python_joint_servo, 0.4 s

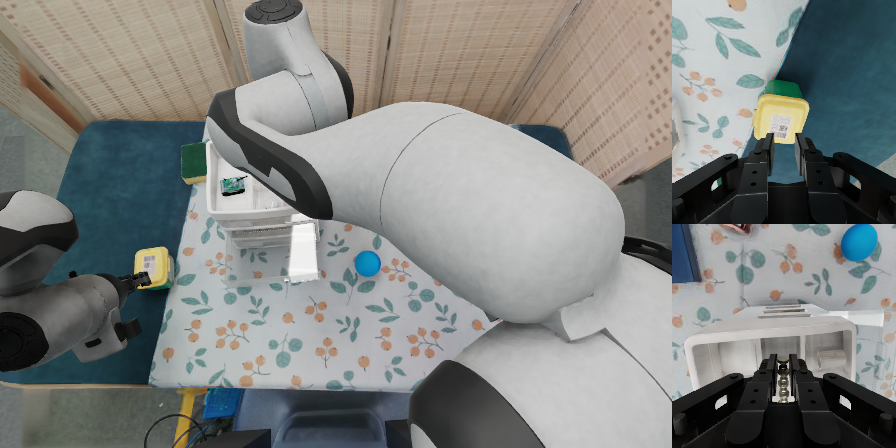R joints 14 21 11 -99 -2 120 71, 590 22 249, -1 4 -100, -100 1 1, 11. L joints 56 -5 -32 -147 149 191 -10, 397 362 162, 45 14 -88, -30 95 0, 20. Camera 189 -43 860, 40 -2 -91, -6 -100 -1
right.servo_j([0.244, 0.358, 0.192, -1.735, -0.031, 2.089, 1.242])
right.gripper.move(0.011)
left.servo_j([0.978, -0.091, -0.564, -2.558, 2.608, 3.339, -0.179])
left.gripper.move(0.020)

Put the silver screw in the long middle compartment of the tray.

right.servo_j([0.246, 0.356, 0.191, -1.753, -0.036, 2.116, 1.246])
right.gripper.move(0.024)
left.servo_j([0.642, -0.171, -0.415, -2.685, 2.555, 3.278, -0.212])
